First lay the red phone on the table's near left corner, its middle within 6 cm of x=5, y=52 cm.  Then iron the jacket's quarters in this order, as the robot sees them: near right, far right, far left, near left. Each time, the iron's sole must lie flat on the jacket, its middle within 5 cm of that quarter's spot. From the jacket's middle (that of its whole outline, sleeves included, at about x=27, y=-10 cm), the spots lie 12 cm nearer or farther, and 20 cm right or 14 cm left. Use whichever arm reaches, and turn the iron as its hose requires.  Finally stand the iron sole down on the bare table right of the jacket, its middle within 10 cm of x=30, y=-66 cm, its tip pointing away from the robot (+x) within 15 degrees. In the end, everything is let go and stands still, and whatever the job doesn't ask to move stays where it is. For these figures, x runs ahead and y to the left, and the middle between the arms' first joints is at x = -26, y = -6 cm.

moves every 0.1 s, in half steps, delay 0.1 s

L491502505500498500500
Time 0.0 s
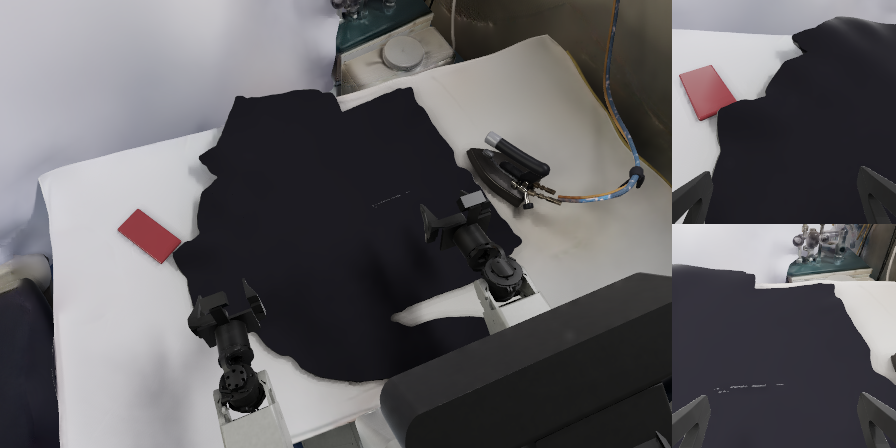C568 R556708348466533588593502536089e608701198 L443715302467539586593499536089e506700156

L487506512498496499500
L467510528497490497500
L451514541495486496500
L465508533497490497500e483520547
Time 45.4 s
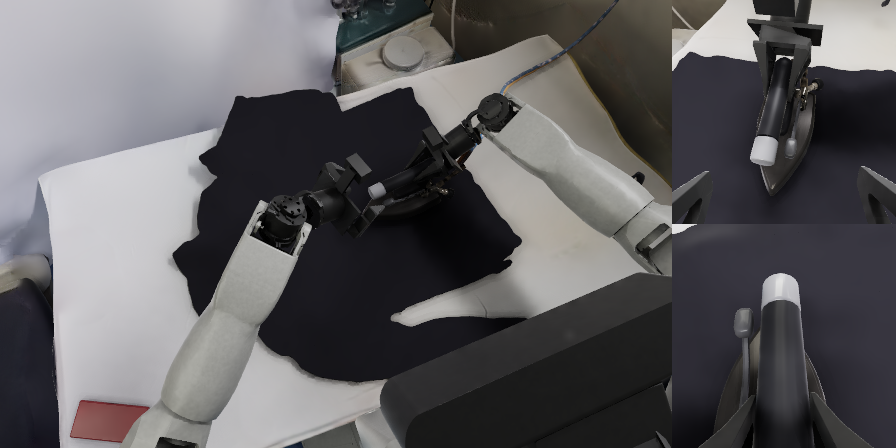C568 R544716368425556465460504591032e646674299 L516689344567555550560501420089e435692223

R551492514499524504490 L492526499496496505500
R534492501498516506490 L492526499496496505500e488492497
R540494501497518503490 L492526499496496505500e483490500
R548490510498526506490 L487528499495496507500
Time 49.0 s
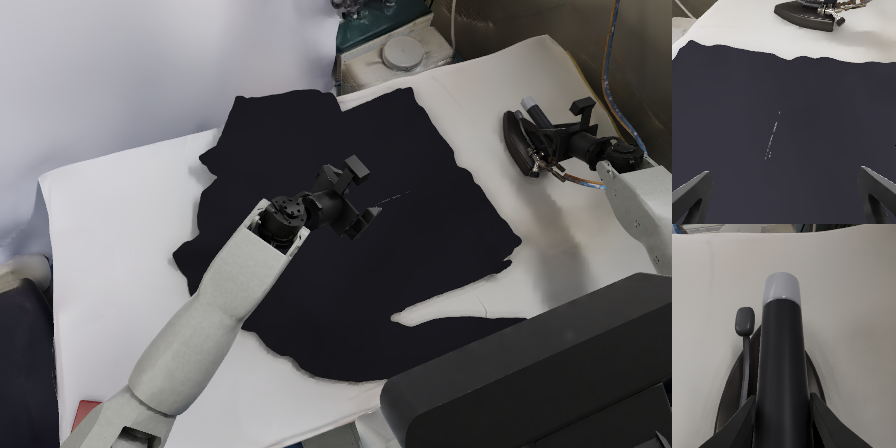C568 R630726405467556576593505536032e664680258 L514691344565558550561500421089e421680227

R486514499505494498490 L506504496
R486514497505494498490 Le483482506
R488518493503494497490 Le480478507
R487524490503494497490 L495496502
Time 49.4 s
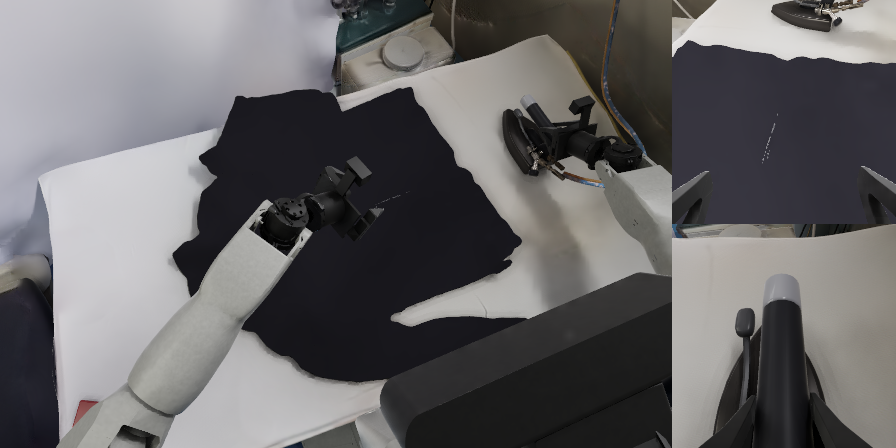C568 R630726407467555577593505537032e663680259 L516693343565558549561499421089e420679227

R487526490503494497490 L494496504
R487526488501494496490 L503504499
R486526486500494496490 L505506498
R487526484500494496490
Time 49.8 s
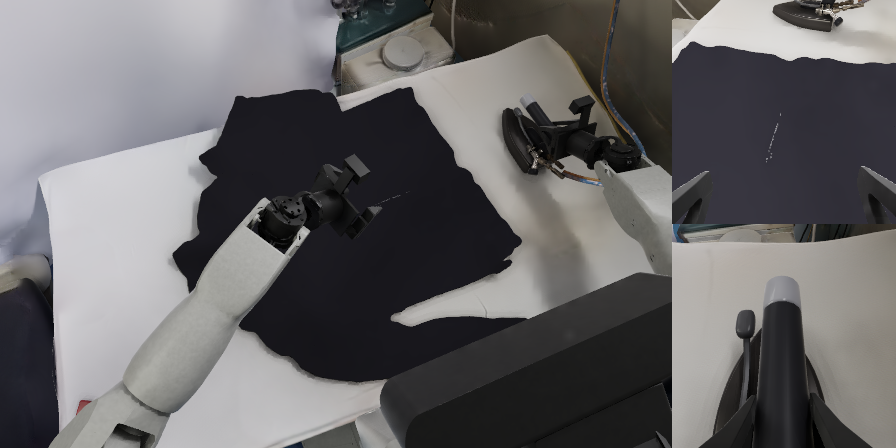C568 R630726407467553578593504537032e663681259 L515692344565558550561500421089e419677228

R487526484500494496490 Le492490503
R487526484500494496490 Le492490503
R487524484500494496490
R489522485497494497490
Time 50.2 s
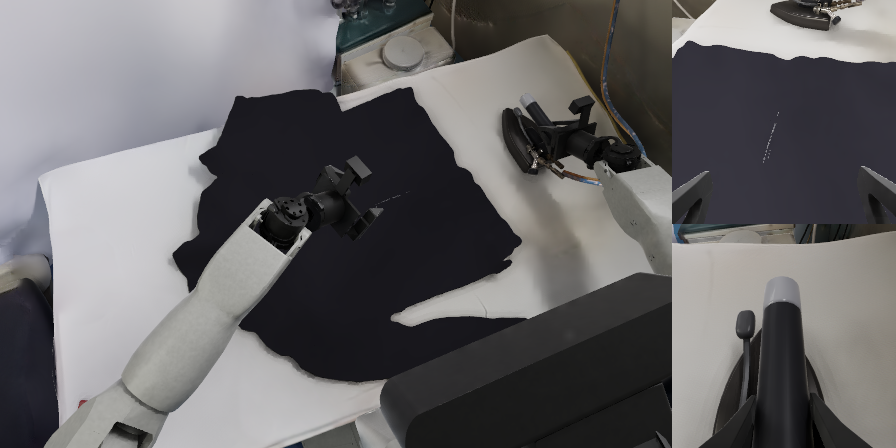C568 R629726407467553578593504537032e663681259 L515692343565558550561500421089e418676228

R493522486
R492518488
R494518489
R495514491
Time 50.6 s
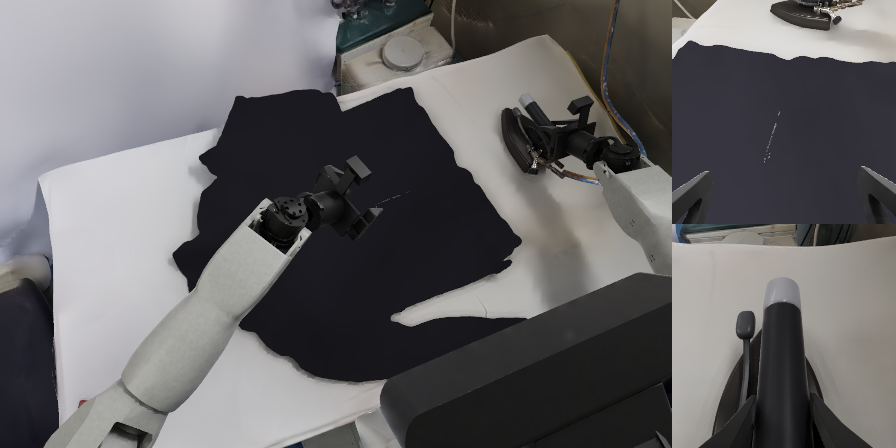C568 R629726408466552578592502538032e663681259 L515692343565558550561500421089e418676228

R499512493
R499512493
R499510493
R498510495
R498508495498500499540
R498508495498500499540
R497506497499500502539
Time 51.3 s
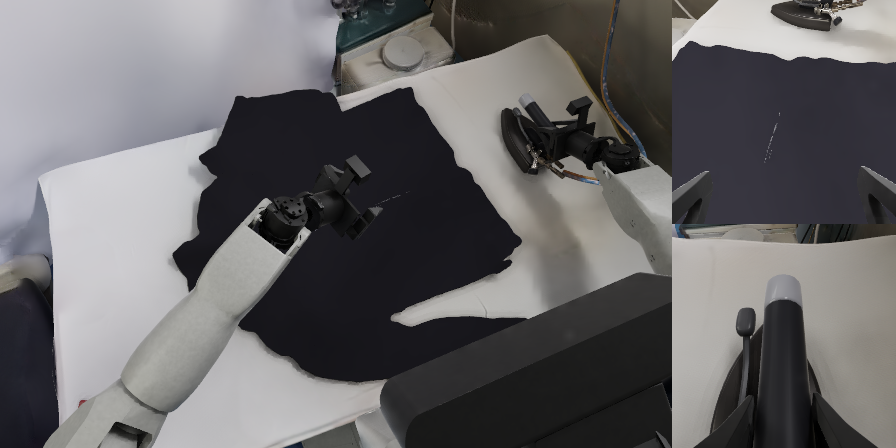C568 R628728406466554577592501540045e663680259 L515692344565558550561500421089e418676228

R509486510503504503519
R512484513
R509484510
R504492506
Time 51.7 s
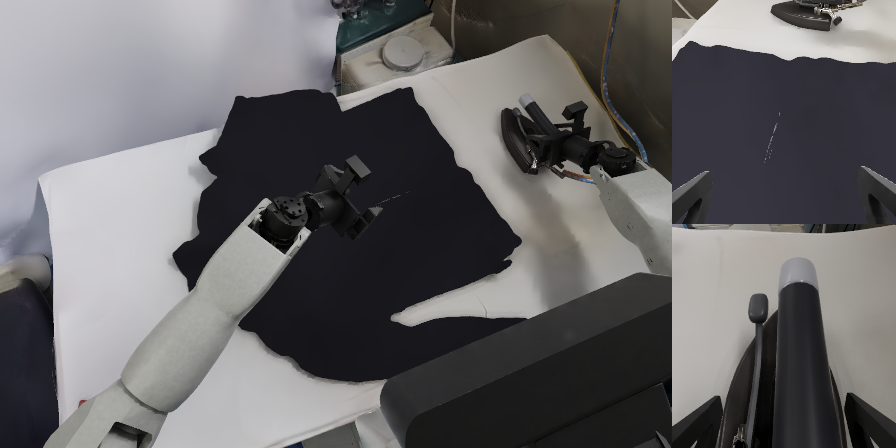C568 R627729405465554576592503540074e663681259 L515692344565558550561500421089e418676228

R501494503
R502488501
R503482497
R507468488
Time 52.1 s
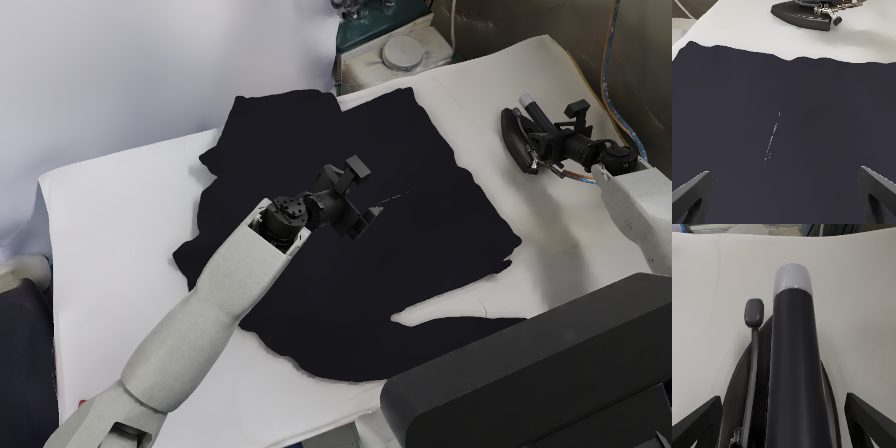C568 R628728406465554577592503539074e664680258 L515692344565558550561500421089e418676228

R504456478
R507438471
R510426470
R507434471
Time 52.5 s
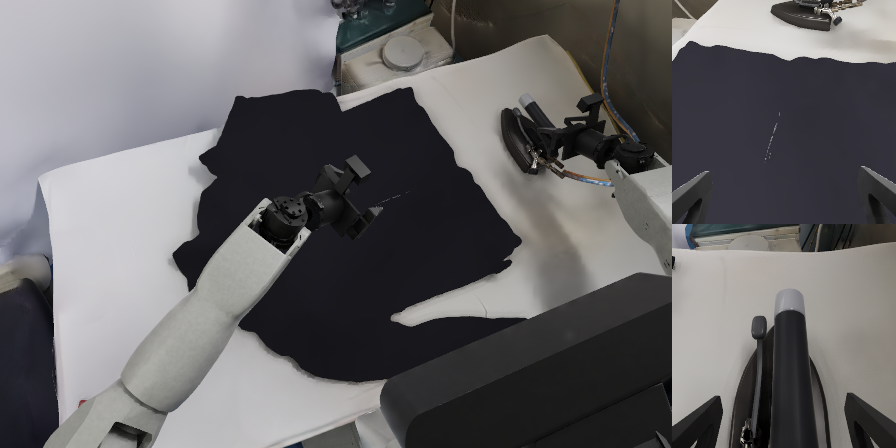C568 R630717403465553577592504539074e667678255 L515692344565558550561500421089e418676228

R505448472
R503470477
R500484483
R499496491
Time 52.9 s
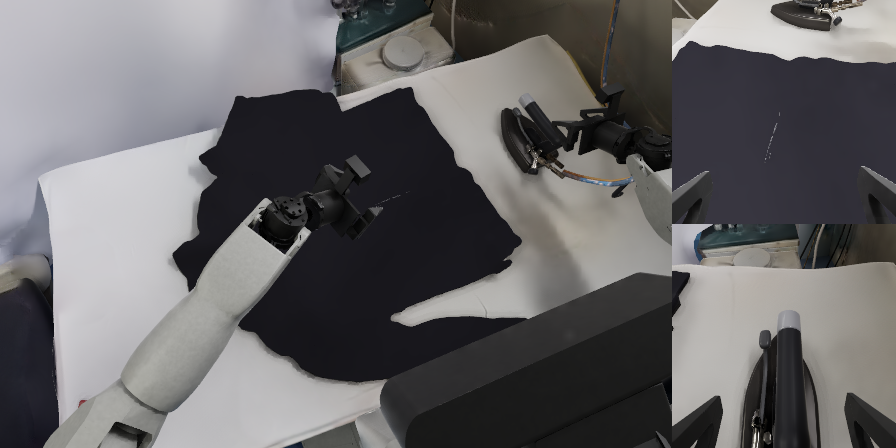C568 R631706399465553577592503539074e670675251 L515692344565558550561500421089e418676228

R498502495
hold
hold
hold
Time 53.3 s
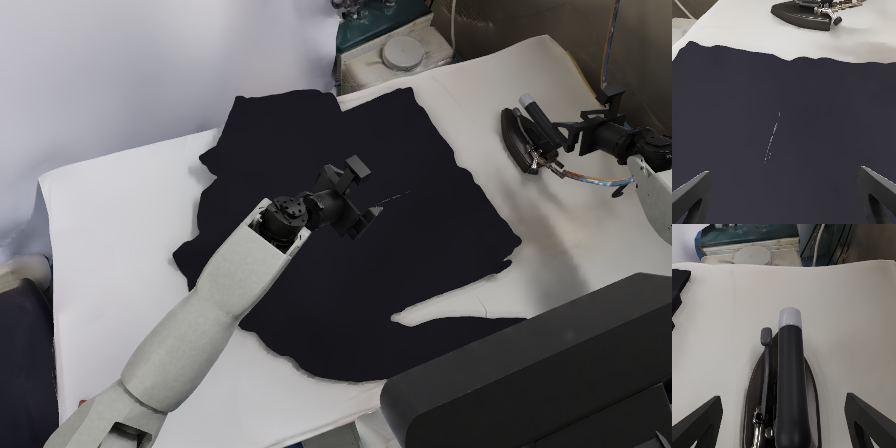C568 R631706398465553577592503539074e671675250 L515692344565558550561500421089e418676228

hold
hold
hold
hold
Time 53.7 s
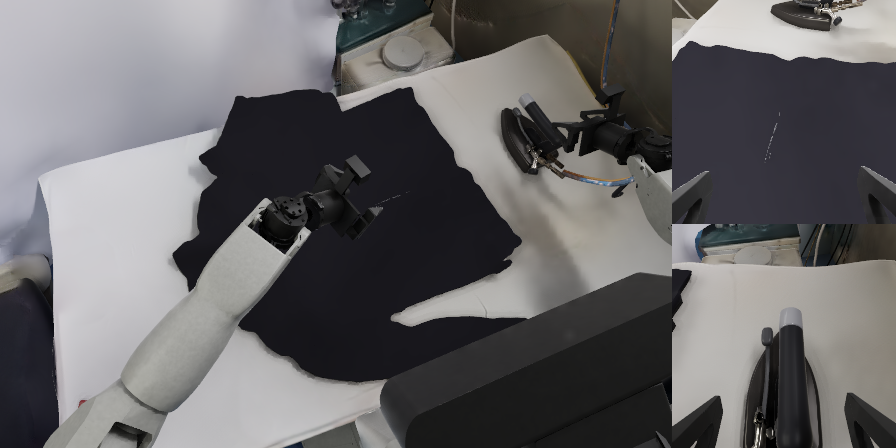C568 R631706398465553577592503539074e671675250 L515692344565558550561500421089e418676228

hold
hold
hold
hold
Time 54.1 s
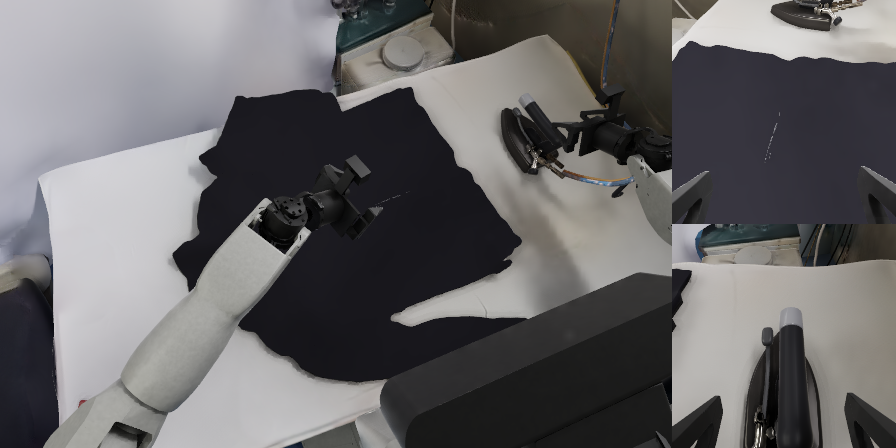C568 R631706398465553577592503539074e671675250 L515692344565558550561500421089e418676228

hold
hold
hold
hold
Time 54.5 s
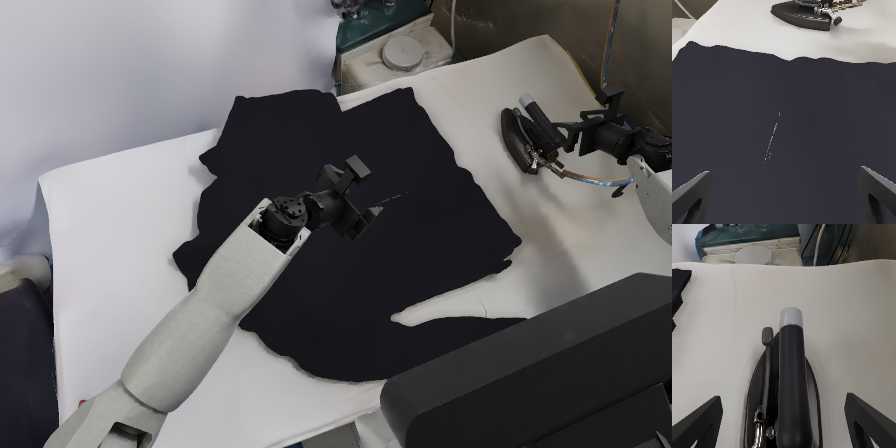C568 R631706398465553577592503539074e671675250 L515692344565558550561500421089e418676228

done
